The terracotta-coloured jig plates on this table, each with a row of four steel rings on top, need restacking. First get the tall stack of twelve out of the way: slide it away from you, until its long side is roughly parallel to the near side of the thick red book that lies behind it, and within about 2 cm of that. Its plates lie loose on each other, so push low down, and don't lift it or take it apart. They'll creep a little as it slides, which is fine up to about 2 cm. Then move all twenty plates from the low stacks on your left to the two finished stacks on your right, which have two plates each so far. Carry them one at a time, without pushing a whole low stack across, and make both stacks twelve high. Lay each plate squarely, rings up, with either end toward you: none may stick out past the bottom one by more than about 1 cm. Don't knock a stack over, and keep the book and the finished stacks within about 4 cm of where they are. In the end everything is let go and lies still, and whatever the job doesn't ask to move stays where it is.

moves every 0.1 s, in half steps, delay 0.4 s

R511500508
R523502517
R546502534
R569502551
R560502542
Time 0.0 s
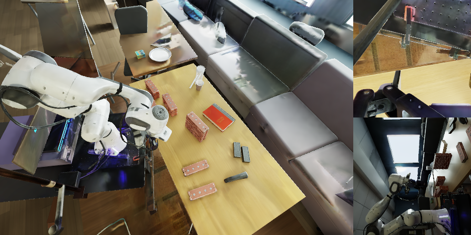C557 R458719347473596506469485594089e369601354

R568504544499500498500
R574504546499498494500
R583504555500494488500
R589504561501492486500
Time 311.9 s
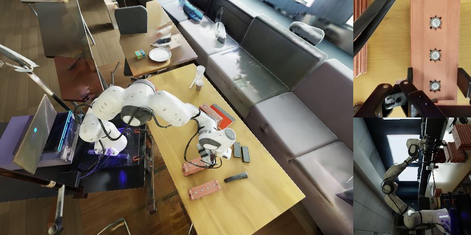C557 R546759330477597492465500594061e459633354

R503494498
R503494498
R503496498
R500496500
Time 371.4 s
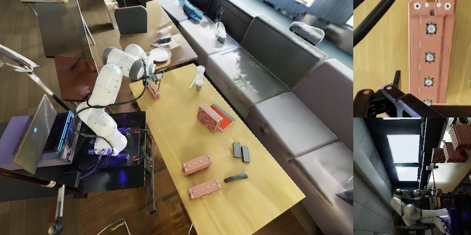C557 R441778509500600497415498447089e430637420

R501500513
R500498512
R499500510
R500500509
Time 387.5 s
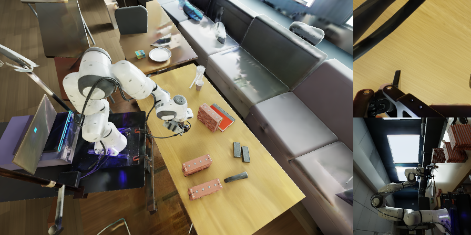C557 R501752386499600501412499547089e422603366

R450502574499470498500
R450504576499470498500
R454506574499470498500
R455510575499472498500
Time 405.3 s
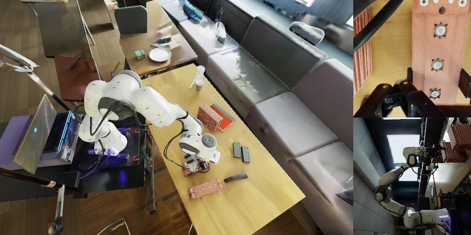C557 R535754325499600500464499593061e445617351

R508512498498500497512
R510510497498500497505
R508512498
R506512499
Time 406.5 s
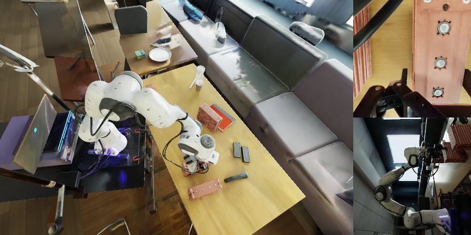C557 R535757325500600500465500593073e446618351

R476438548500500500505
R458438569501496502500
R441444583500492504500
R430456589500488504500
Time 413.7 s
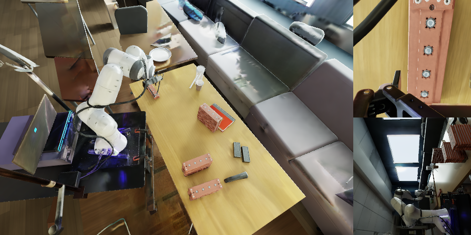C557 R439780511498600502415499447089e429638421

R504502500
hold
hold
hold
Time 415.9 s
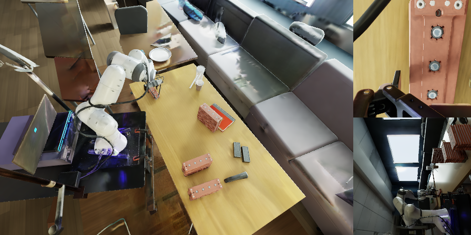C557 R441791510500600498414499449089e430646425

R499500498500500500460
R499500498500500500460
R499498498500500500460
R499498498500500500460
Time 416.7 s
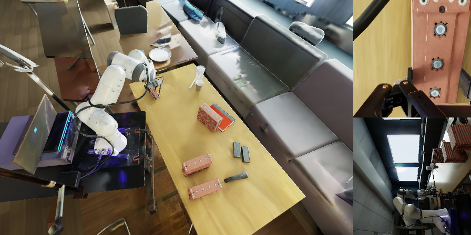C557 R441791511500600500414500449061e430646425

hold
R499484498
R499468498
R510450476
R519434455
R529428429500502500490
R536430412501506502490
R536434404499506503490
R533440399499508503490
R530444401499508503490
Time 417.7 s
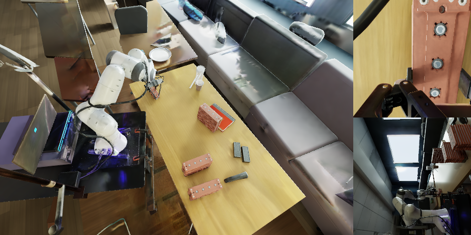C557 R443787508501600500414501449061e430641423

R527446405502510503490
R527448405502512503490
R527448405502512503490
R528448407500514504490
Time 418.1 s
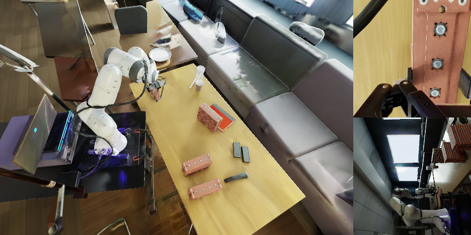C557 R450781495501600499411501455061e432633415

R528448407500516504490
R527450409502516503490
R528450411501516502490
R528452411501516502490
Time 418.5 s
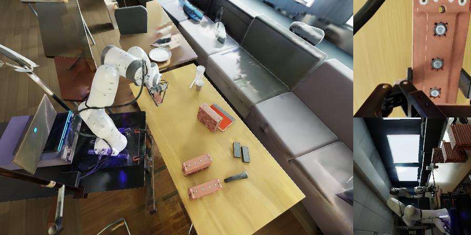C557 R456777481501600499408501461061e433625407

R530452410501516502490
R532454409503516501490
R535454410503518501490
R536456409503518501490
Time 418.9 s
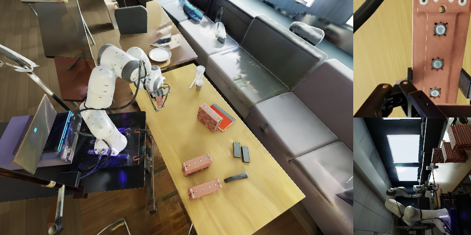C557 R462773468501600499404500471061e432619399

R536456409503518501490
R536458409503520501490
R536458409503520501490
R537458411501520502490
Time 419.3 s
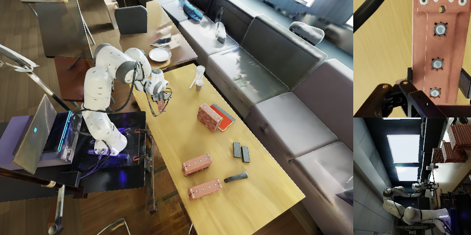C557 R466769456500600499402500481061e431615393

R538460412502520499490
R538460412502520499490
R537460411502520499490
R537462411502520499490
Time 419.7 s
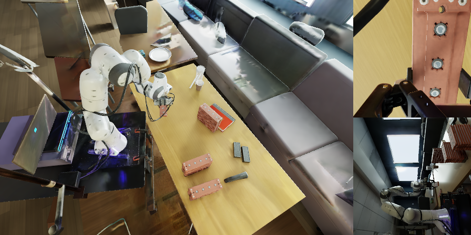C557 R473766441500600499400500495061e429610385

R538462412502522499490
R538462412502522499490
R538462412503522501490
R538464412501522502490
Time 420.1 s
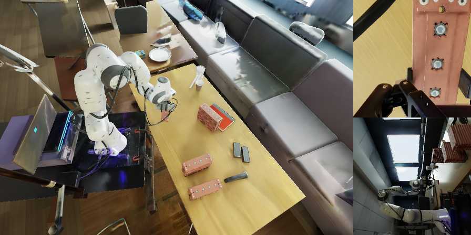C557 R479763428500600499400500509061e427607379

R538464412501522502490
R536464412501522502490
R533466411499522503490
R533466411500522504490
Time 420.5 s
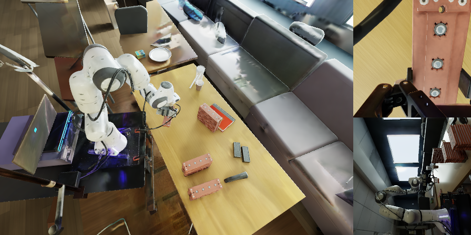C557 R486760414501600500403501523061e425605374

R533464411500522504490
R534464413500522504490
R535464414500522504490
R536466416502522503490
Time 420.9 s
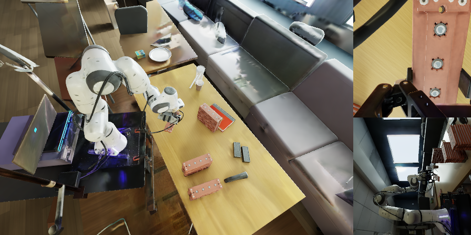C557 R492757401502600500407502537061e423604370

R538466417502522503490
R541466418503520505490
R543468417503520505490
R544468418503520505490
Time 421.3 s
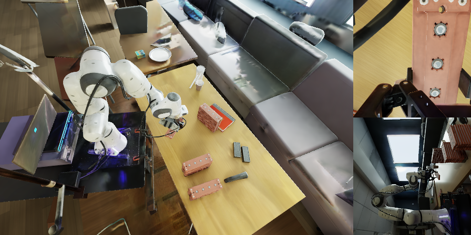C557 R498755387502600499413502550061e422603366

R544470418503520505490
R544472418503520505490
R545474420503520505490
R547476419503522505490
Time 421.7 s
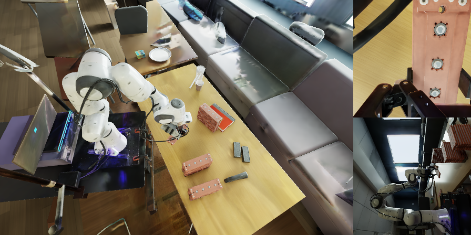C557 R503753375502600499420502560061e422603363

R548480421504522507490
R549484420506522506490
R549486420506522506490
R551486419506520506490
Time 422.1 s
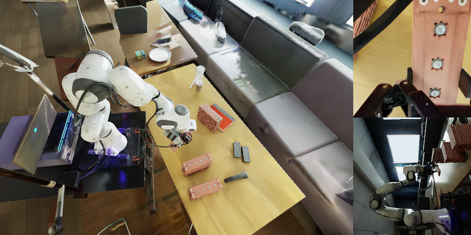C557 R508749361503600498428503569061e423603360

R551488419506520506490
R552488421506518506490
R552488421506518506490
R555490421506518506490
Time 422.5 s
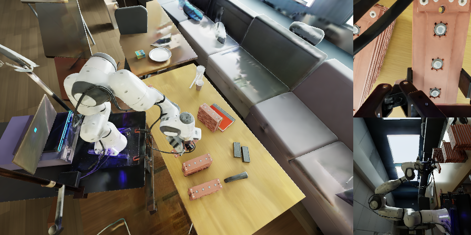C557 R515747346502600498439503579061e425604357

R555490421505518504490
R555492421506516503490
R554494420507516505490
R554494420507516505490
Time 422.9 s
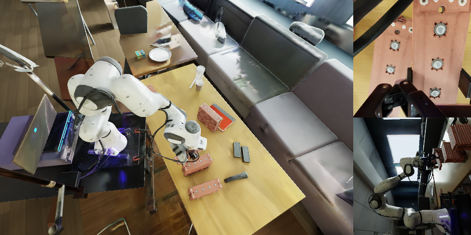C557 R521745332502600497448503585061e429606354

R556496419507514505490
R556496421507514505490
R556498421507512505490
R558502420507512505490
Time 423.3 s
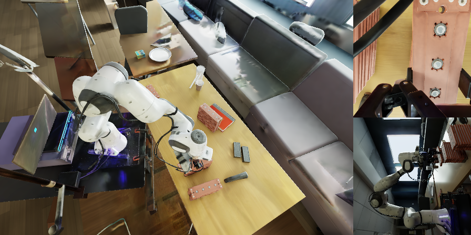C557 R527744319502600497457504590061e434610351

R558504420508510502490
R557508422508508502490
R546508447508504502490
R542510456509500504490
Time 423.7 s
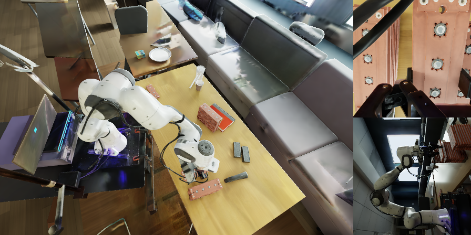C557 R533743305501600496465504594061e439614347

R540510464509496504490
R536510466511496503490
R531508474510494501490
R526510476510494501490
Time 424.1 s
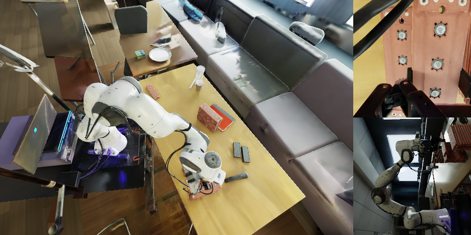C557 R538744294501600496471504596061e445619343

R523512485510494501490
R521512488510494501490
R520510491510494501490
R519508496511494503490
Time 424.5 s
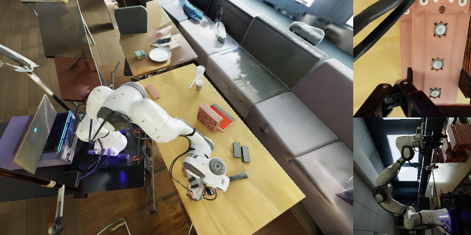C557 R541746288501600496472504596061e448623341

R518510499511494503490
R516512500510494501490
R515514503510494501490
R512510505510494501490
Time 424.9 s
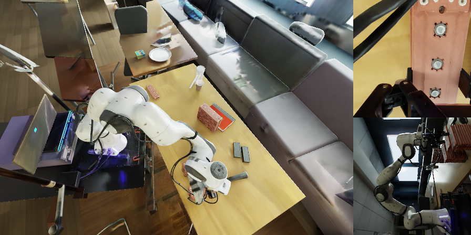C557 R542748286501600496472504596061e450625340

R512506505510494501490
R513502507509494500490
R511498508509494500490
R511498508509494500490
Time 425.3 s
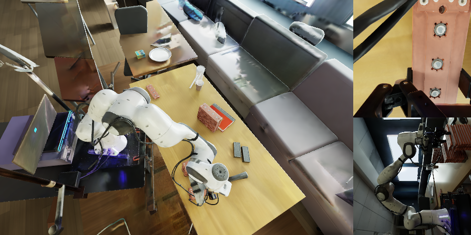C557 R543750285500600496472504596061e451627339

R511498508509494500490
R508498507510494501490
R506500506507496501490
R504502503
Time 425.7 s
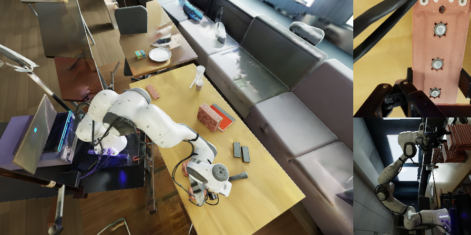C557 R543750285500600496471504596061e451627339

hold
hold
hold
hold
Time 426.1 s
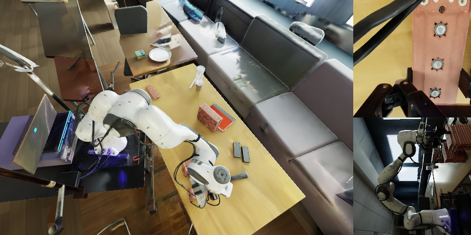C557 R544750285500600500469500595061e452628338

hold
hold
R498508501
R498518501
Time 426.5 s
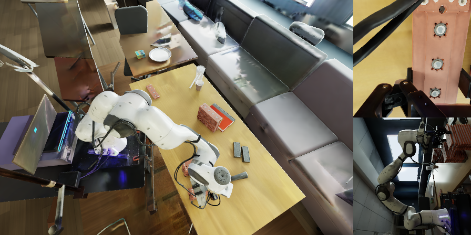C557 R545750286500600500469500595061e452629337

R498518501
R500516500
R502508499499500498514
R503504498499500498512
R503502498499500498512
R503504498499500498505
R502506499
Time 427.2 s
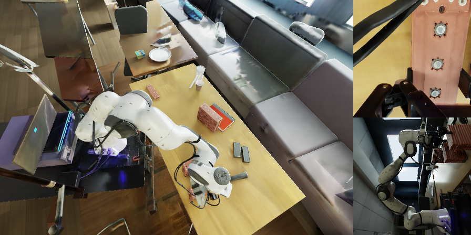C557 R544752286499600501469499595061e453629337

R500506500
R500506500
R500506500
R500504500
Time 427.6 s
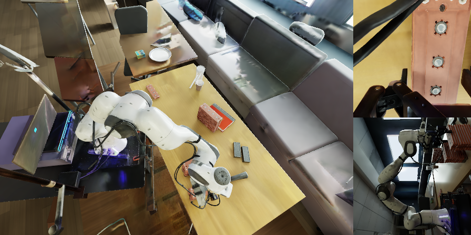C557 R544752286499600500469499595073e453629337

hold
hold
R497486504500500500517
R495474507500500500517
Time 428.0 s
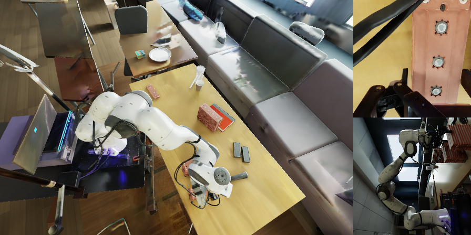C557 R545752286500600500469500595072e453630337

R483458530500500500514
R473444554500500500505
R459444578500498500500
R447450594498494501500
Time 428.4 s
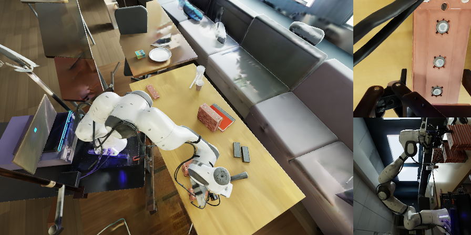C557 R545752286500600500469500595085e452629338

R441458599498494501500
R434470599497492502500
R432476595497490502500
R431480591495488503500
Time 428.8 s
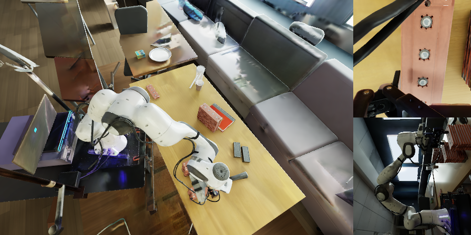C557 R544748292501600501467499594090e450625340

R431482591495488503500
R433484590495486503500
R435486589495486503500
R436488586494484501500
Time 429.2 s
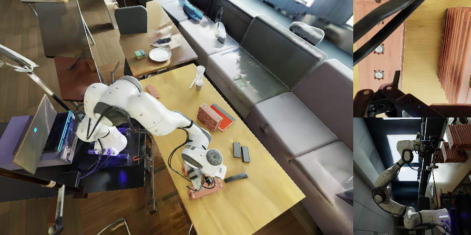C557 R537745308501600502460498592090e443617346

R436490586494484501500
R437490585494484501500
R437490585494482501500
R439492584495482498500
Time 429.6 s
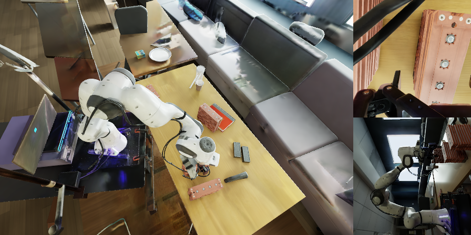C557 R531745322500600503452498588090e437612350

R439492584495482498500
R439494584495480498500
R441494583496478500500
R443494582496478500500
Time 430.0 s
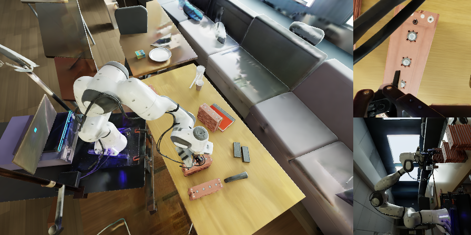C557 R524746336500600502444498583090e433608354

R444496581495476498500
R444496579495476498500
R444498579495474498500
R445498579495474498500
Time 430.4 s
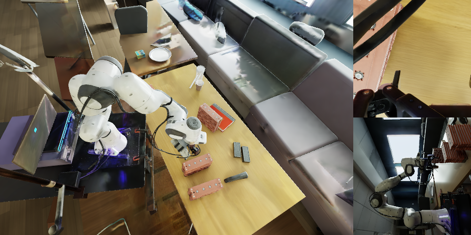C557 R518747348500600502436498577090e429606357

R447498578495474498500
R447498578495474498500
R450500578496472497500
R450500578496472497500
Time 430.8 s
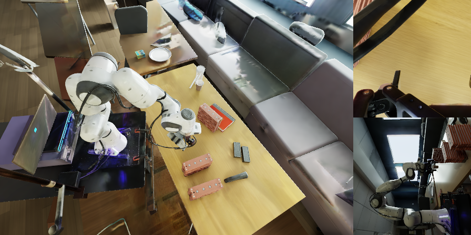C557 R511749363499600502426498567090e425604360

R450502576496472497500
R450502576496472497500
R450502576496470497500
R453502576496470497500
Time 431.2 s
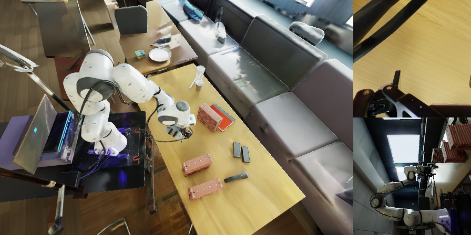C557 R504751377499600502418498557090e423603364

R453502576496470497500
R455504575496470497500
R455506575496470497500
R458508576496470497500
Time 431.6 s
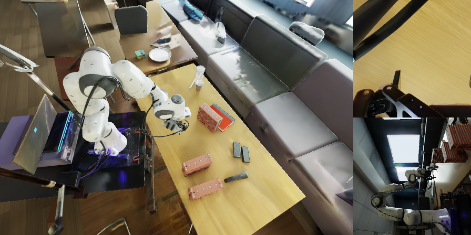C557 R498754390499600502411498545090e422603367

R459512578496470497500
R459514578496472497500
R460518580497474499500
R460520580497474499500
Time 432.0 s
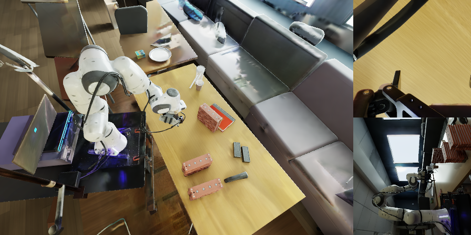C557 R491755403499600502405499531090e422603370

R461520581497476499500
R464520584496476497500
R468520586496476497500
R469520588496476497500
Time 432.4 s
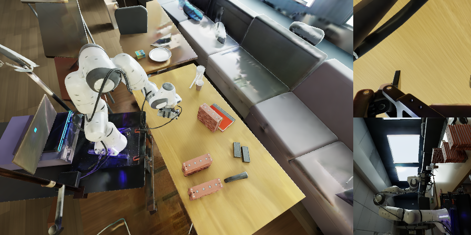C557 R484757416499600502401499516090e422604374

R470522590497476499500
R470522590497478499500
R472524589497478499500
R472524589496478497500
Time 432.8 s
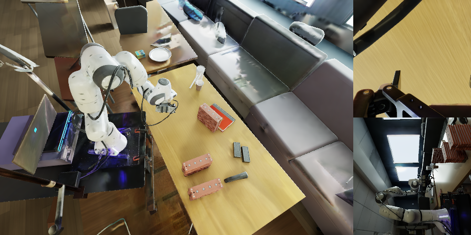C557 R477760428500600501400499502090e424606378

R470526590496478497500
R470526590496480497500
R470526590497480499500
R472526589496480497500
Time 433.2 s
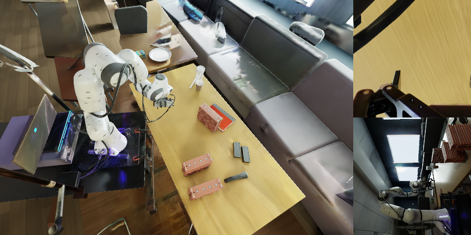C557 R471763441499600501401499488090e426608384

R472526586496480497500
R471526587496482497500
R471528587495482498500
R471528587495482498500
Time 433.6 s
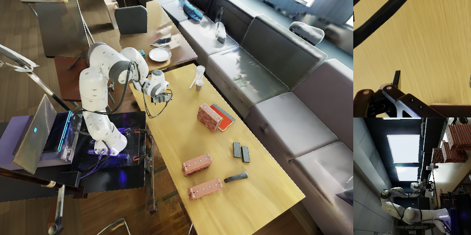C557 R466766453499600502402500478090e428612390

R471528585492484498500
R471530585492484498500
R471530585491484496500
R471530585493486495500
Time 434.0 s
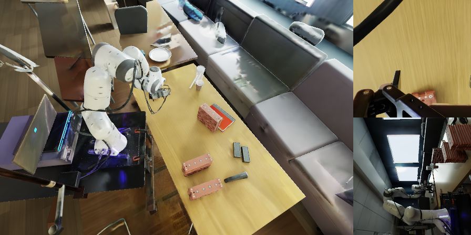C557 R459769468499600504406500466090e430617397

R473530584493486495500
R475530583493488495500
R476532584491490496500
R476532584491490496500
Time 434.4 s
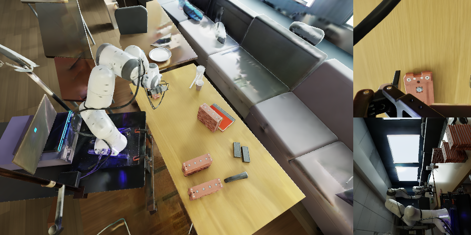C557 R452773482498600503410500457090e431622405

R477532579493492495500
R487526560493494495500
R493524550493498495500
R497522540493500495500
